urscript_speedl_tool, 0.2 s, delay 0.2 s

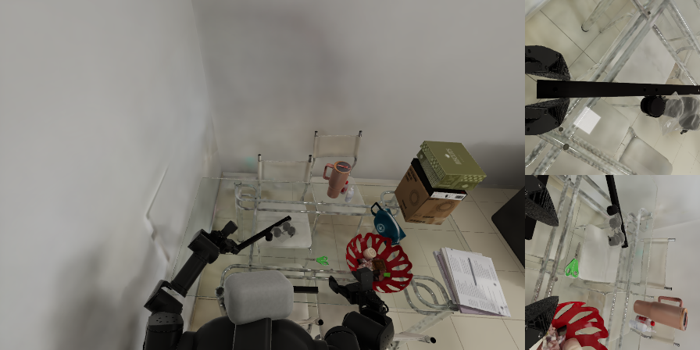R 348 1081 479, -17 58 80, 98 0 20, 92. L -121 1269 700, 47 82 32, 57 0 -82, 25. Camera 1303, 1 71 70, 100 -1 0

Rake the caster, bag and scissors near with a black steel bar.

speedl(in_tool([0.000, 0.000, 0.000, 0.00, 0.00, 0.00]), a=5) # right
rq_move(0) # right
speedl(in_tool([-0.019, 0.147, -0.012, -0.09, 0.01, 0.07]), a=5) # left
rq_move(255) # left
